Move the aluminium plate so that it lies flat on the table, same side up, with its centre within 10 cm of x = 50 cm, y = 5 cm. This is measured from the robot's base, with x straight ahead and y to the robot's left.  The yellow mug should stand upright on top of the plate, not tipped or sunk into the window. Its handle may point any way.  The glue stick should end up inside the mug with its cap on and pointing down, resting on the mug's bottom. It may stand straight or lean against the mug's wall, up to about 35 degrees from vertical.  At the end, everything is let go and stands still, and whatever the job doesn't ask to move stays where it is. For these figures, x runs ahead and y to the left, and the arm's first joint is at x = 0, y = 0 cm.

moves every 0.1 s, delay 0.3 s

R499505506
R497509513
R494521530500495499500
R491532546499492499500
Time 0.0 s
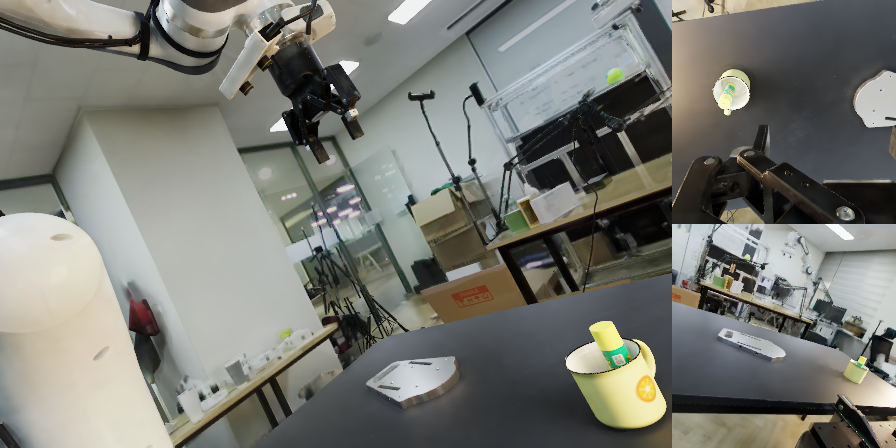C497 R520470400505599512440494580084e414400328

R487542560498482498500
R486548567497474498500
R488546564497467497500
R490543558496464497500
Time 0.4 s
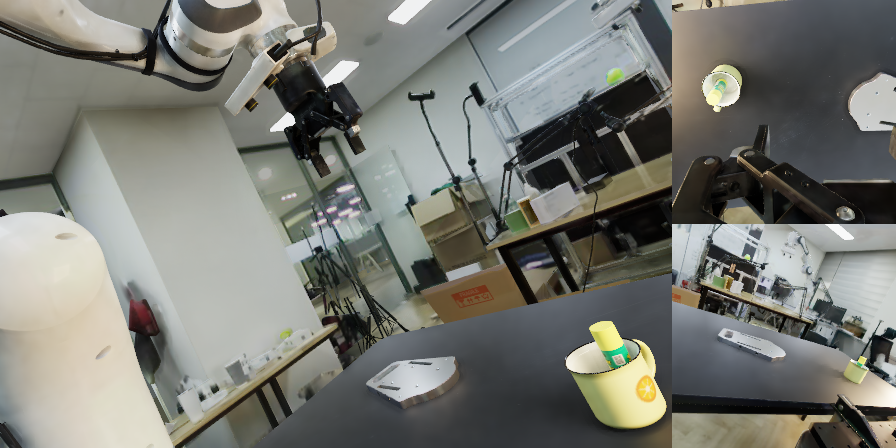C497 R518478410505599510434496575084e418399331

R493538552496462496500
R494535549496461496500
R496533548496460495500
R497532549496460495500
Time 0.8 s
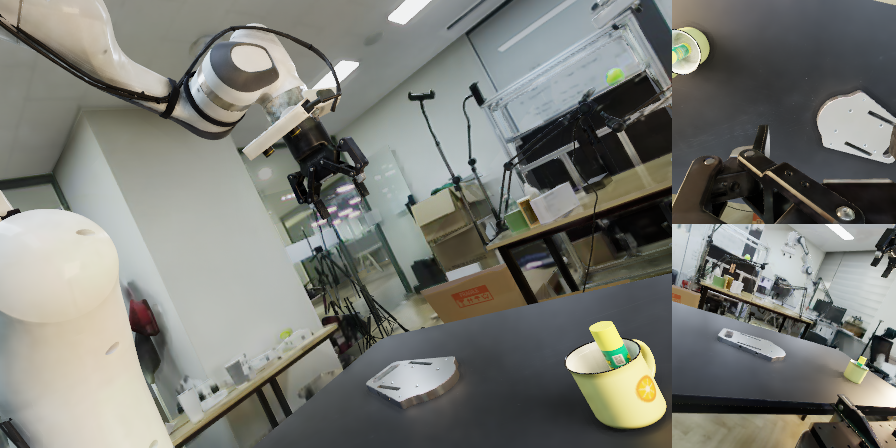C497 R513490426505600508415500552084e426397338

R498531550495460495494
R499532551495460494494
R499532552495460494490
R499533552495460494495
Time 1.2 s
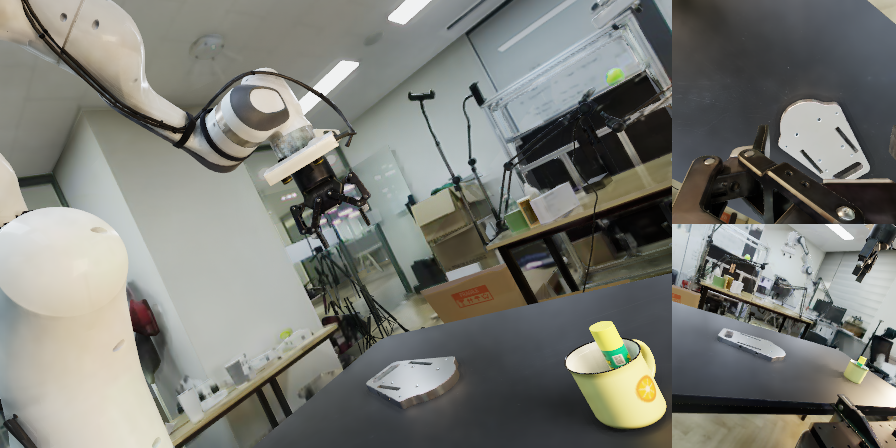C497 R509502440506600507401505514083e433397347

R499534552495460495492
R500534553495460495500
R500534553495459494492
R500535554495459494495
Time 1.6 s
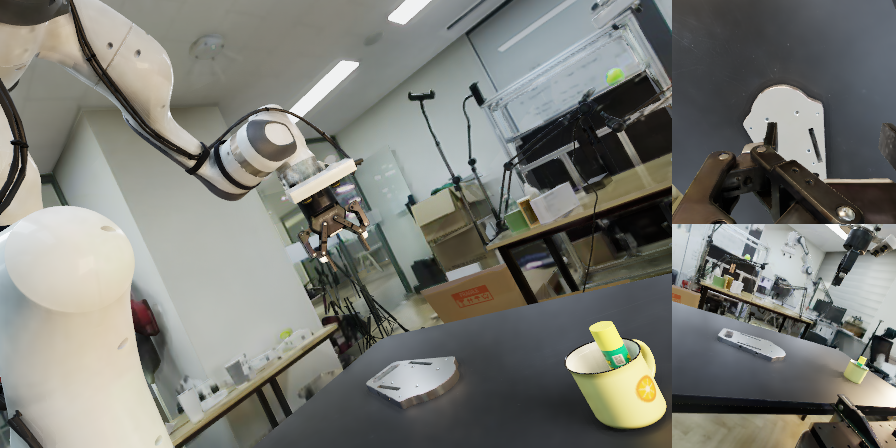C497 R506512453508600506404509474072e440398359

R499535554495460494491
R499535555495460495495
R499536555496460495492
R499536555496460495500
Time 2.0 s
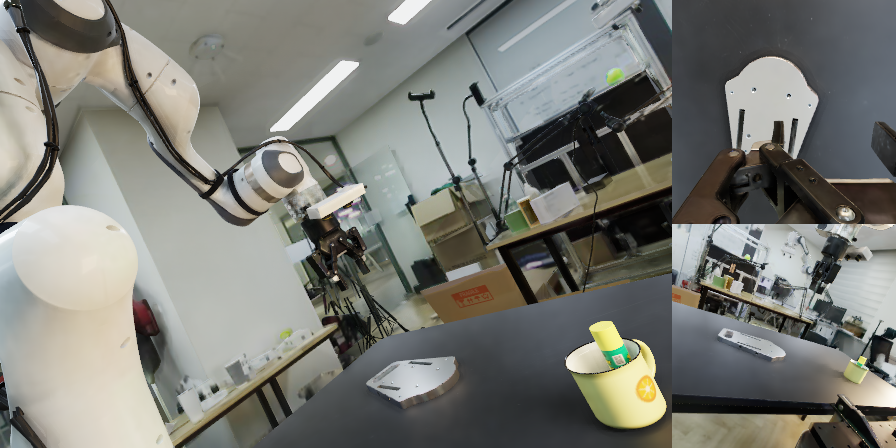C497 R503523467511599504423511437063e446402372

R499537555496460495492
R498537556496460495500
R498537556496460495492
R498538557496460495495
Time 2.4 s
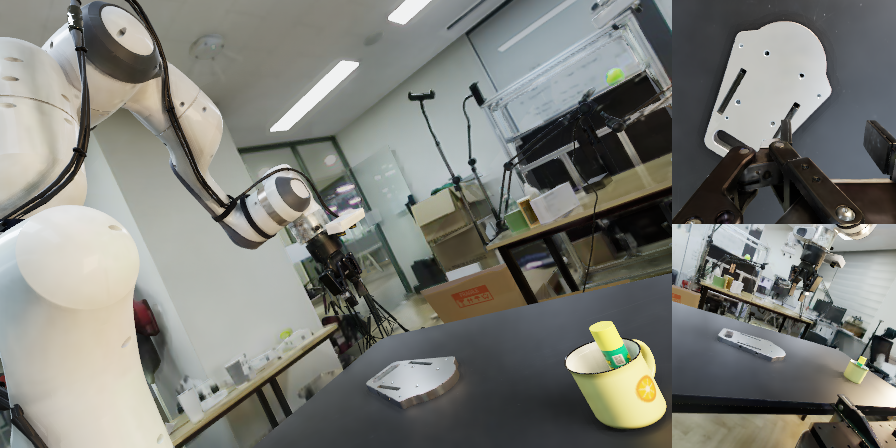C497 R500536482514599505460510409053e452410385

R498539557496460495492
R498541558496460495495
R496547564497461495500
R495553570497462495500
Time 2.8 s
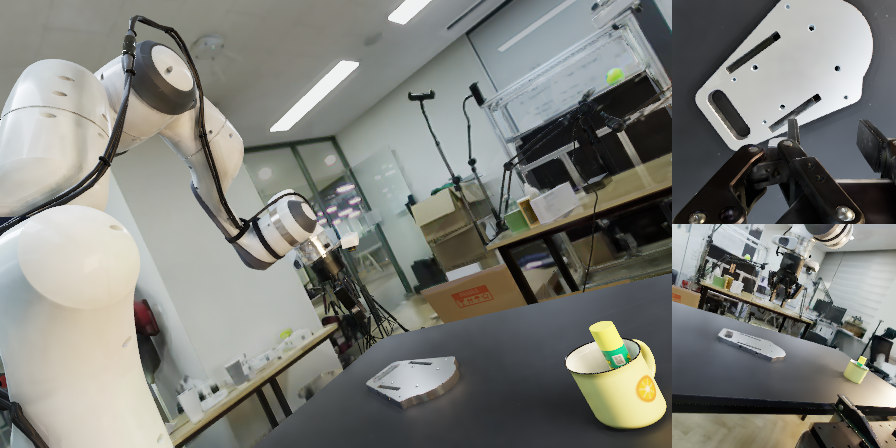C497 R497545494516599505494506400044e456419395

R494560574498470496500
R494566576499477497500
R496565569499486498500
R498563561499492498500
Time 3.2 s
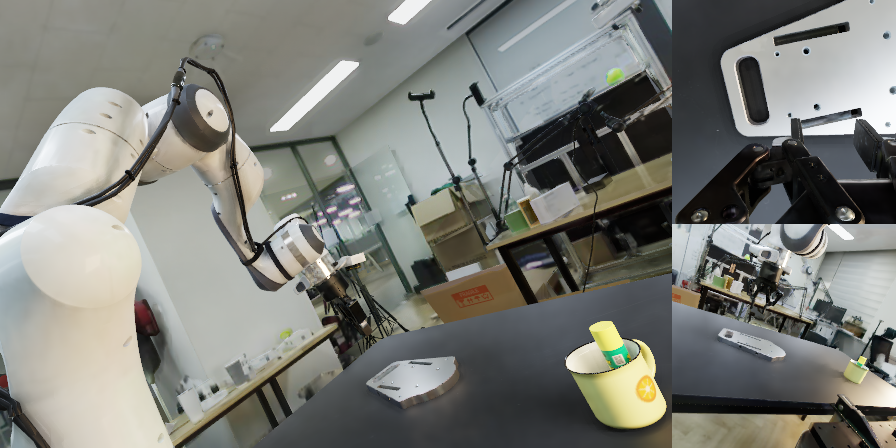C497 R493561511517598508537501407039e460435408

R502551546499496498500
R505540535
R508523523
R509509516
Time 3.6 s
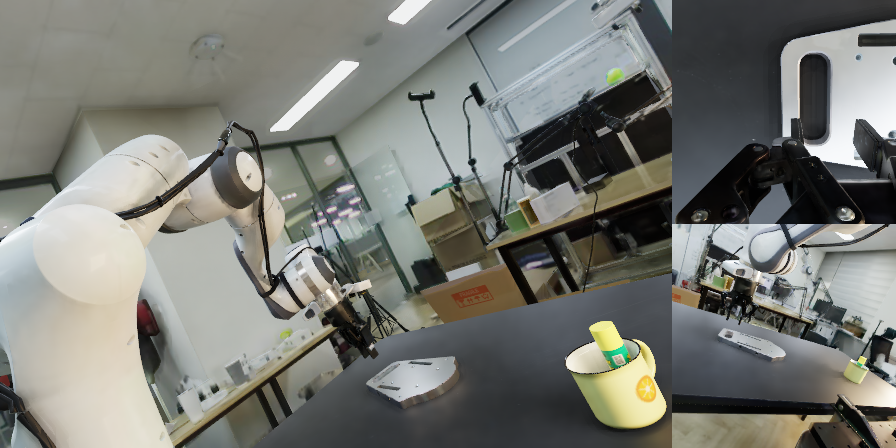C497 R490578525516598509547501412039e460454418

R508500511
R507496507
R505496505
R503498504
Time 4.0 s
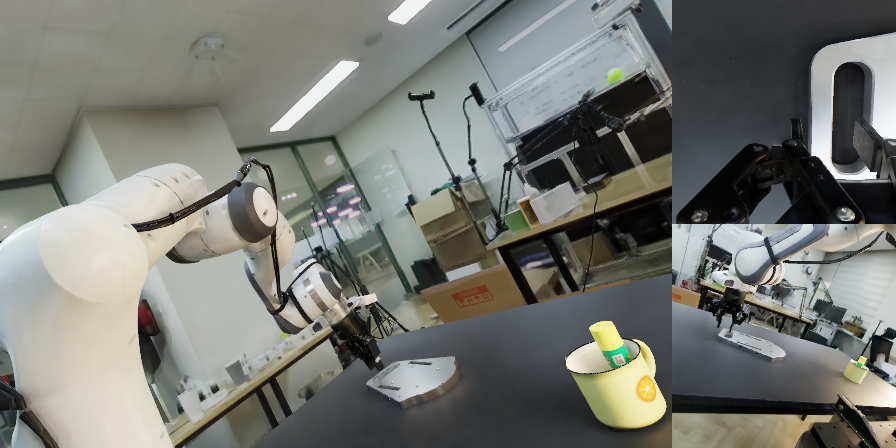C497 R490586531517598510547501412039e459467421

R502499503
R501501502
hold
hold
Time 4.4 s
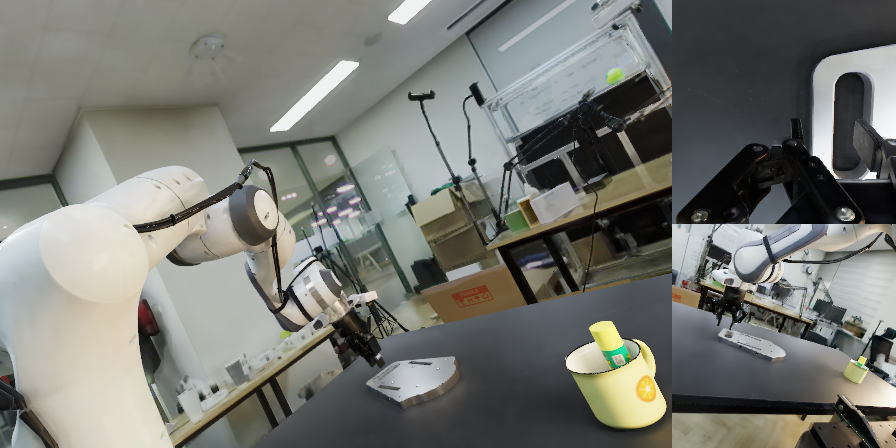C497 R491585532518598510548500412039e459469422

hold
hold
hold
hold
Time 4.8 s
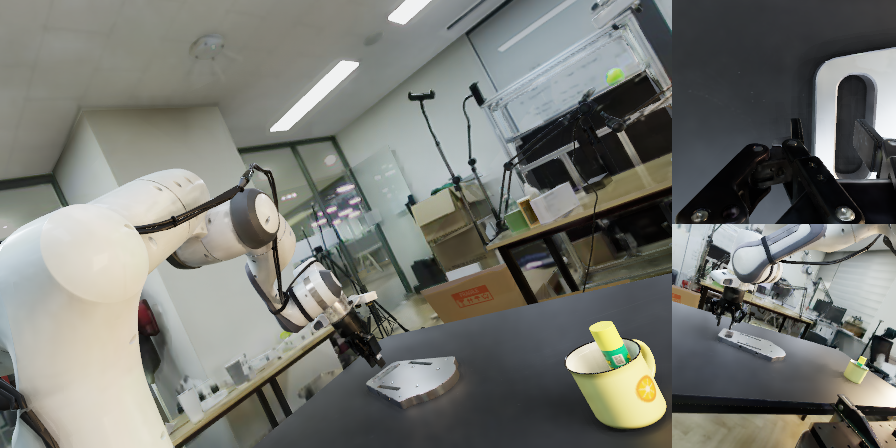C497 R491586533518598509548499412039e459470422

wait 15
R499505497
R498510495
R498513495
R499514497
R499514500
R500515502
R500515503
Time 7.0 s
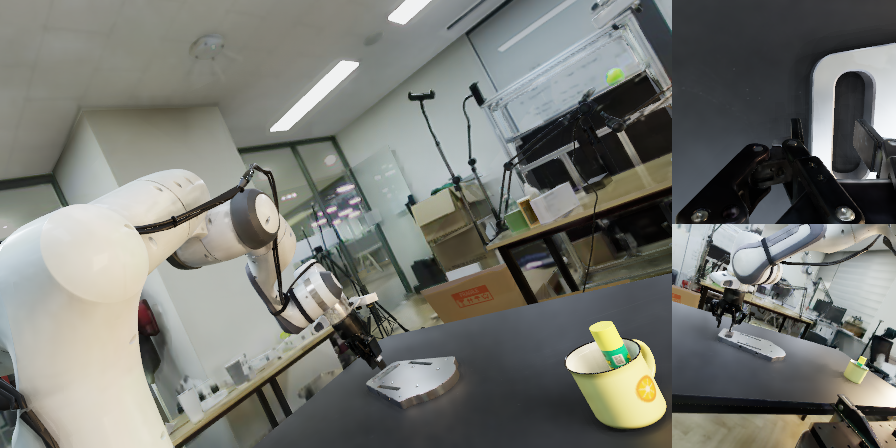C497 R491587531518598508548498412039e459470422

R500515504
R501515506503501500500
R501515508503501499500
R501513509504501499500
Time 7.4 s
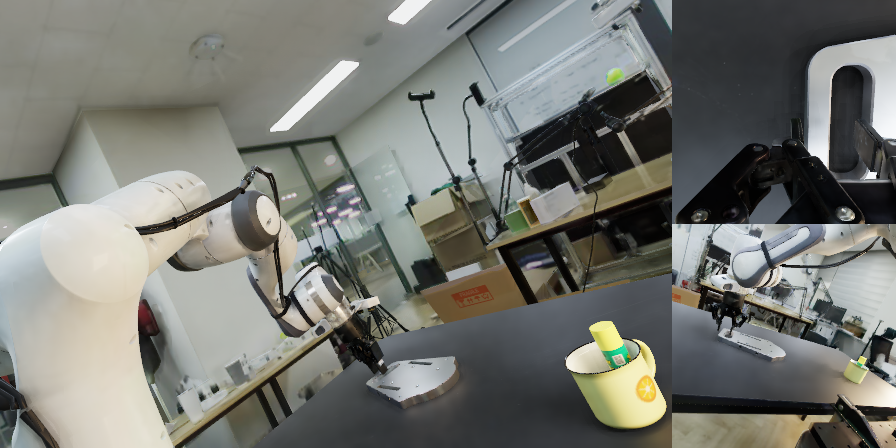C497 R491590530518598507548498412039e459471422

R502510510504500499500
R502508510504501499492
R502507510504501499492
R502506510504501499488
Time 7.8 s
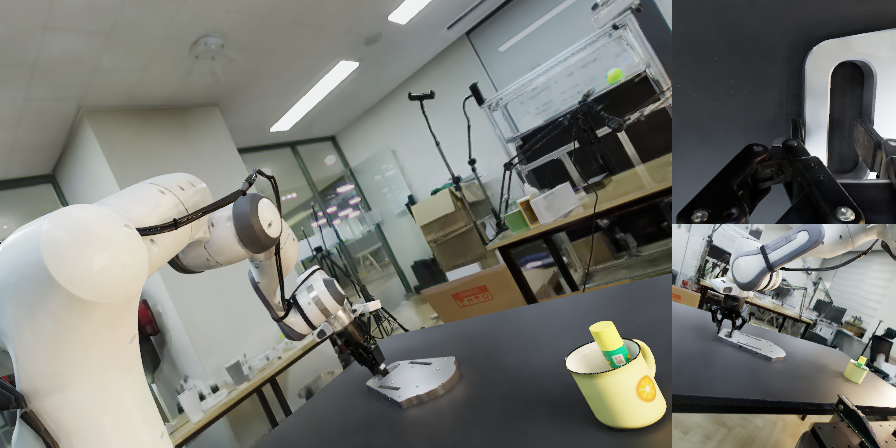C497 R490592529517598507548497412039e459472422

R502507508503501499494
R502506507502501499489
R502505504501501499494
R501503503501501499485
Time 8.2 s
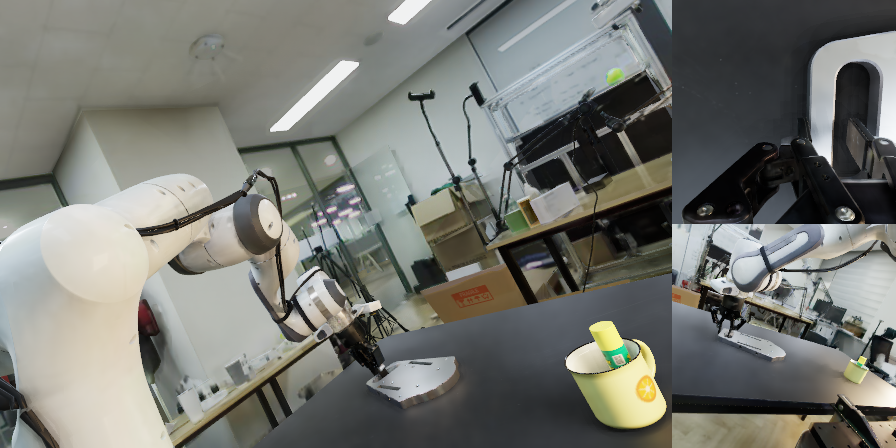C497 R490593530517598508549499413027e459473422

R501503501500500500489
R501499501500500500481
R501495501500500500480
R501491500500500500480
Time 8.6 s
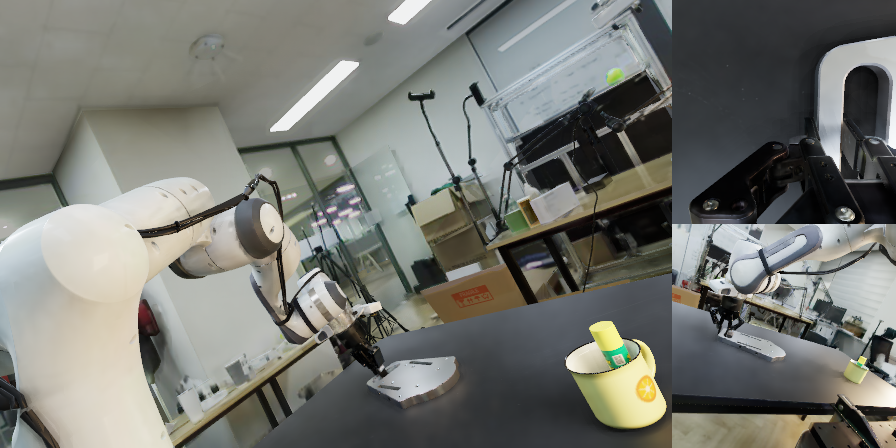C497 R491593531518598510548500412019e459474422

R501488500
R501488500
R501488500
R501488500
R501488500
R501488500
R501488500
R501488500
R501489500
R500490499
R498492499
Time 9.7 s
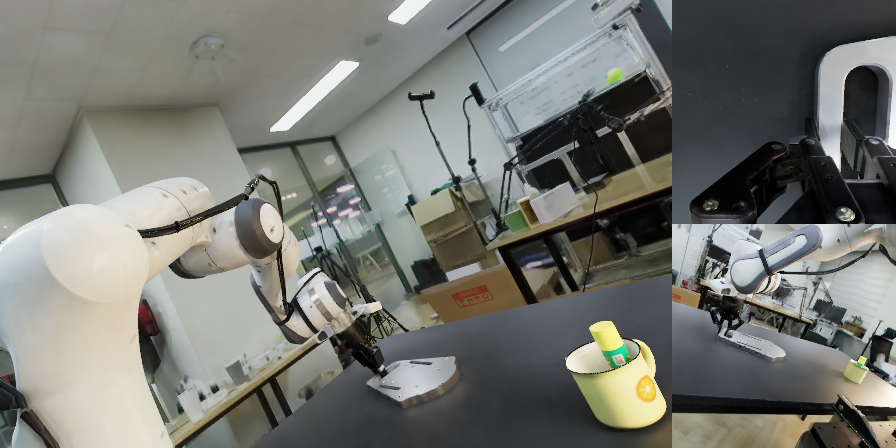C497 R491593532518598510548500412019e459474422

R497495498
R497498499
R497500499
R498501500
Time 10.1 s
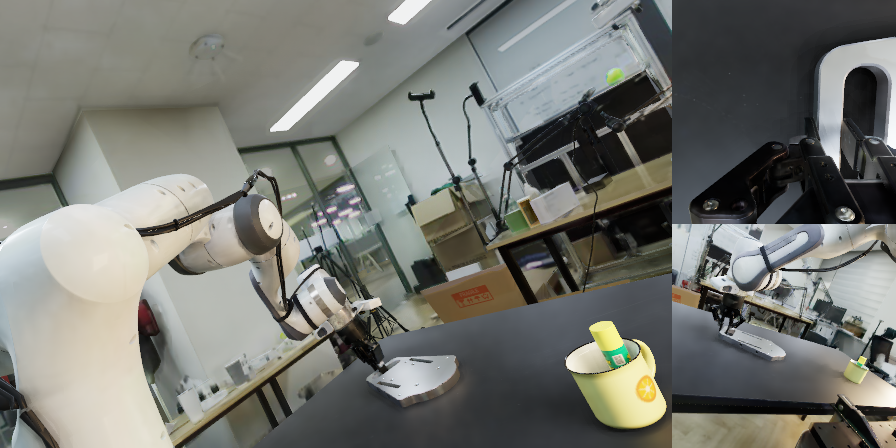C497 R492590532518598510547500412019e459472422

hold
hold
R507501496500502500490
R515501492500505500490
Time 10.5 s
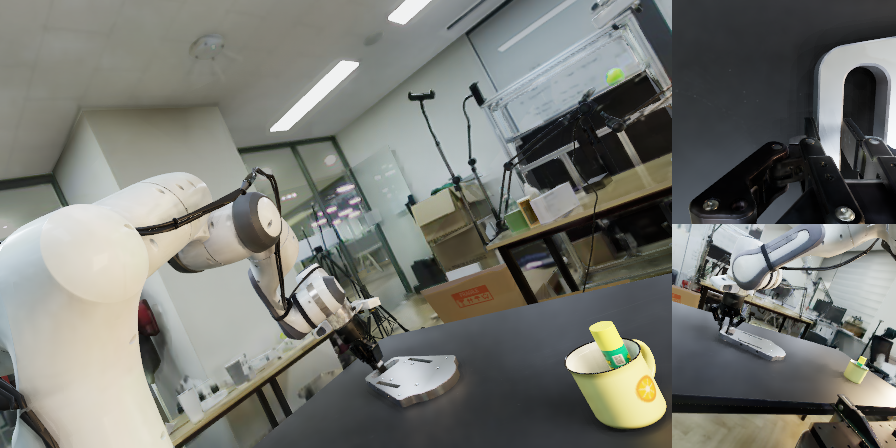C497 R491590531518598510547500412019e460471422

R529501483500510500490
R542501474500515500490
R552502461500518500490
R557502451500520500490
R551502442500519500490
R543500435500518500490
R528499429500514500490
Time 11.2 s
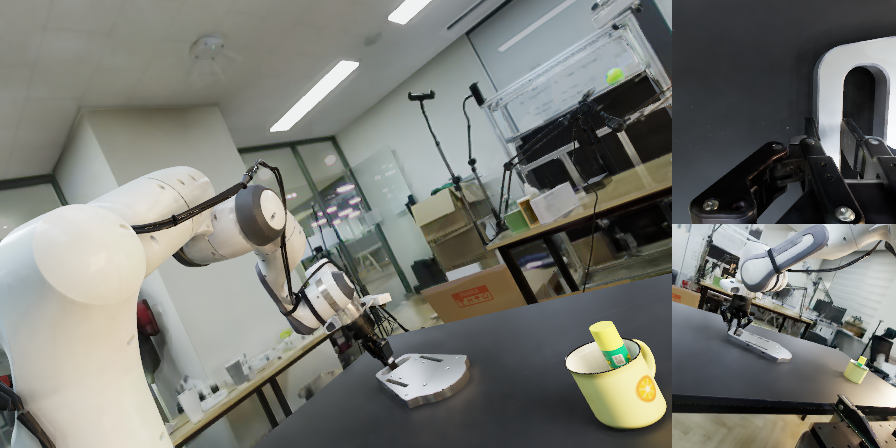C497 R502590526519598507537500407019e463469420

R516499425501511501490
R502499423501507501490
R494499421501504501490
R488499429500501500490
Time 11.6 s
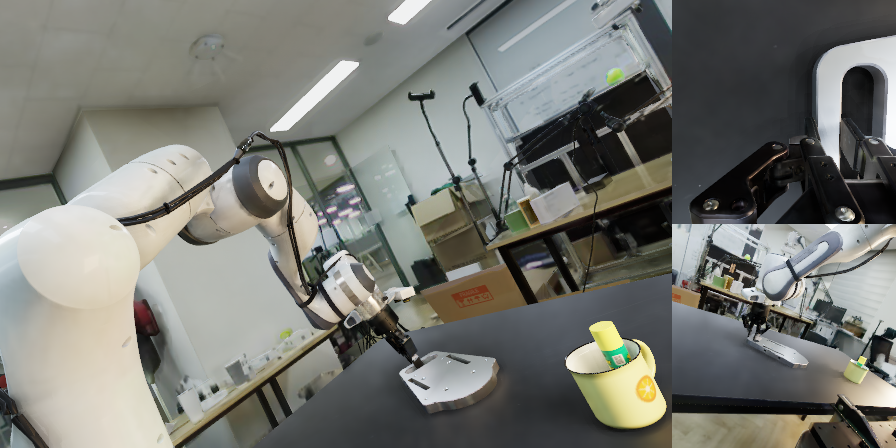C497 R516591507521598504523499403019e469459415

R485499437501500500490
R487503456
R491508472502501500490
R496507485
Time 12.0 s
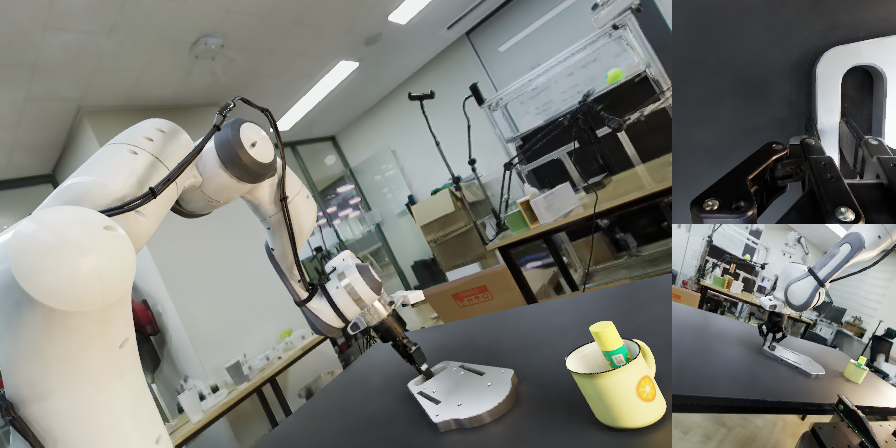C497 R516592489520598503523498403019e471449410

R499507493502502500490
R500507496502503500490
R501507496502503500490
R501497496502503500520
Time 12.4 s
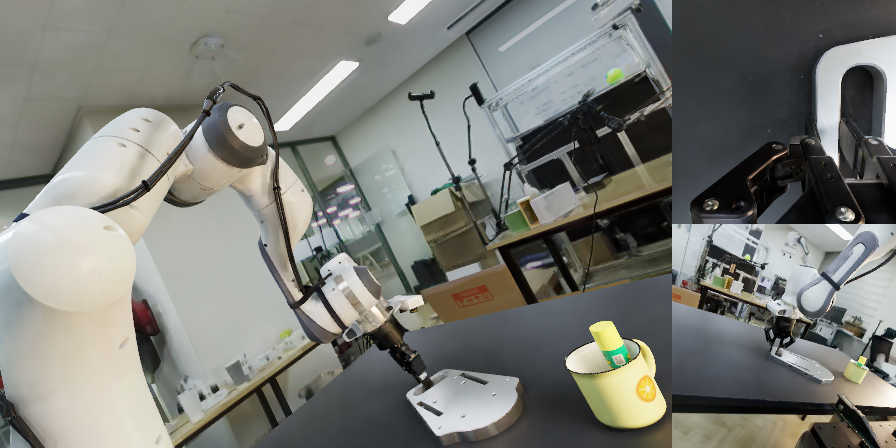C497 R513592481520598504526498403019e470444408

R501488496502503500520
R507474487502504501520
R513464479502504502512
R524462458503509507500
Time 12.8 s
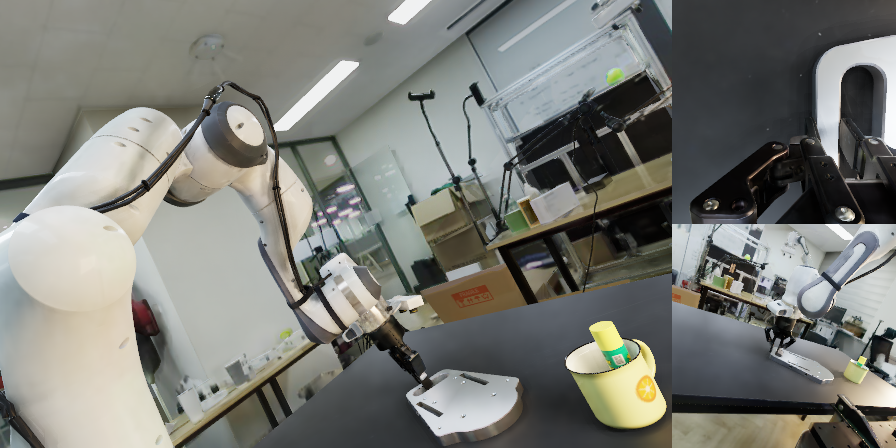C497 R513591481520598504525499403023e470442407

R531464442503512512500
R538468430505517519500
R540471426507520523500
R540474426508523525500
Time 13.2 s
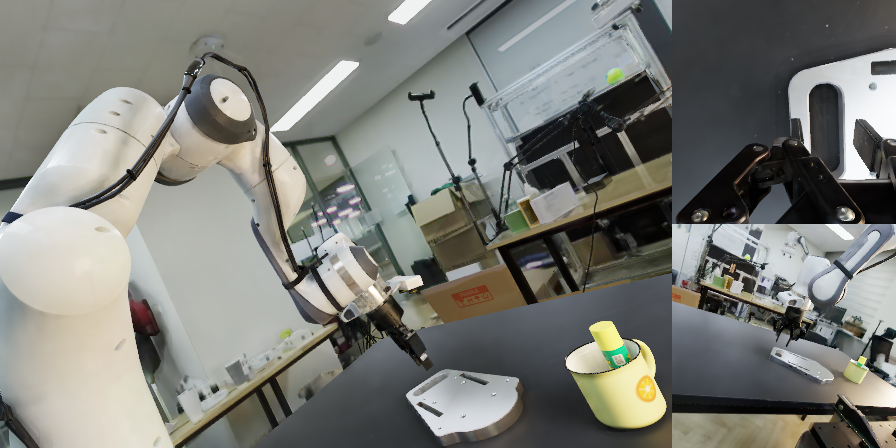C497 R519579475519598506519502402039e472434399

R539476430509524526500
R538478434510524527505
R538478439511524527505
R541480442512525526508
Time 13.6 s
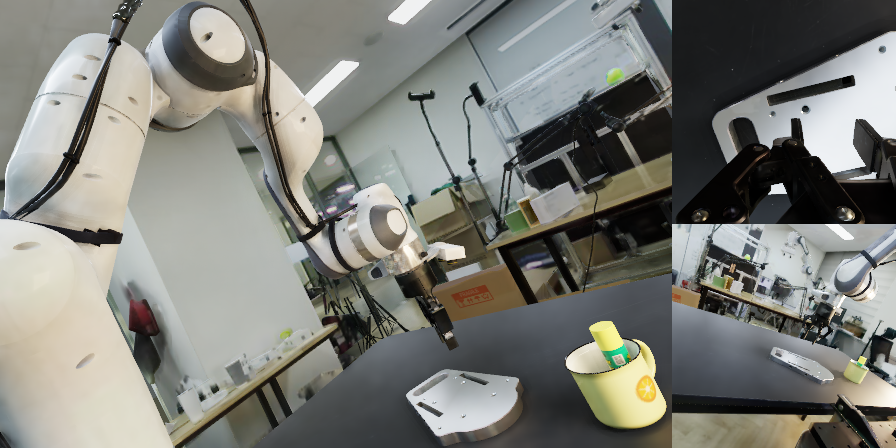C497 R535567448498600509493509401039e483424375

R546480445513526526500
R550481447514526526507
R554483448514526526500
R557488449515526526508
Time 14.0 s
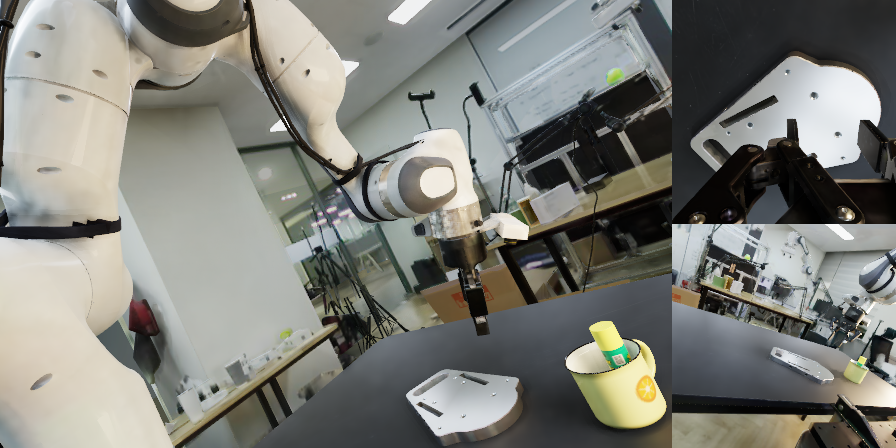C497 R545560427479596518468511406047e488422358

R560494449516527525505
R563503447515525524506
R565510445514524522500
R556526458511519517500
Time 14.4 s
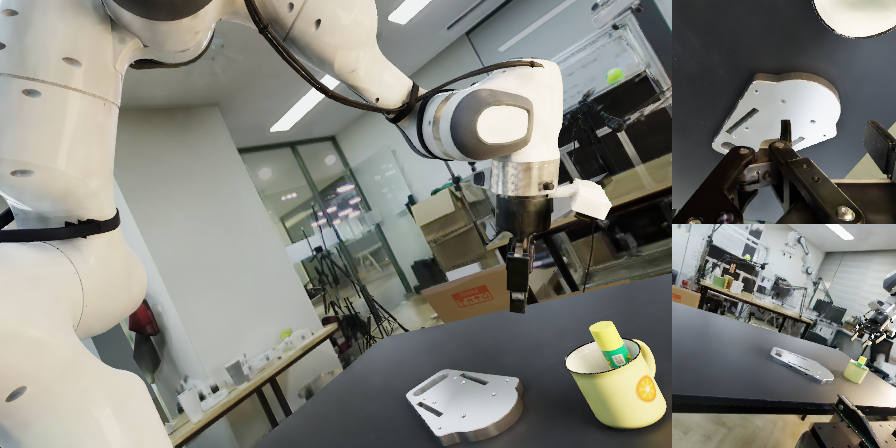C497 R557551404463587533442506419056e492424344

R547540470510515513500
R531546493508510509500
R519546509506506506500
R514534515505504504500
